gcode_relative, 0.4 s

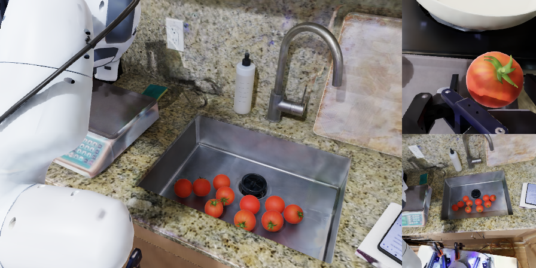R 535 560 258, 0 70 -72, 99 11 10, 80. Camera -92 -307 825, 66 41 -63, 53 -85 0

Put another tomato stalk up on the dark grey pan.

G91 G1 X-11.2 Y-93.9 Z27.3 A-3.0 B-3.5 C5.0 S79.1
